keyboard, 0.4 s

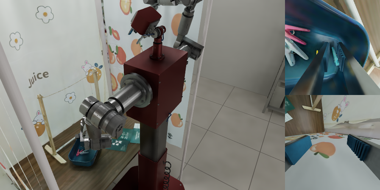R -55 509 1382, -48 82 30, -66 -57 49, 74. L -399 1102 1013, -22 92 31, -13 -34 93, 15. Camera 1142, 0 58 82, 100 0 0

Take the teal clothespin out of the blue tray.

L> a1 f3 w1 x1
